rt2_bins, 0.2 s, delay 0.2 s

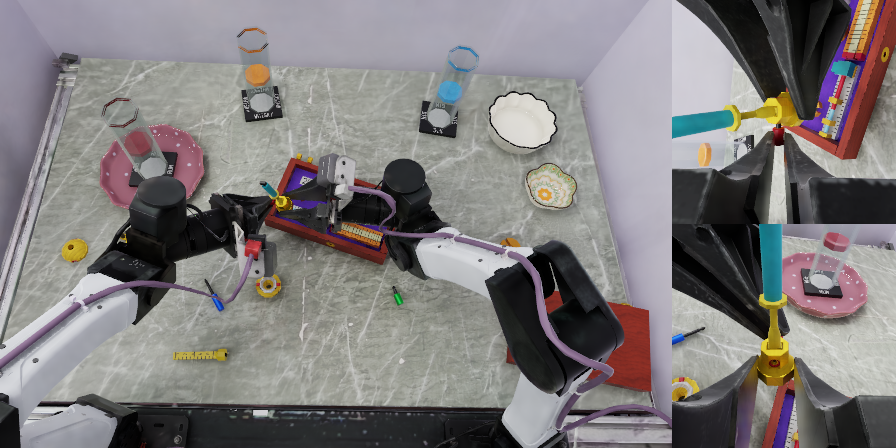R 347 59 151, 10 99 -4, 98 -9 16, 26. L 341 94 160, 45 -83 -33, -66 -6 -75, 8. Camera 11 12 851, 40 -4 -92, 1 -100 5

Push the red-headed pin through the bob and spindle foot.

0 133 124 130 129 128 126 223 133 138 121 133 132 140 255
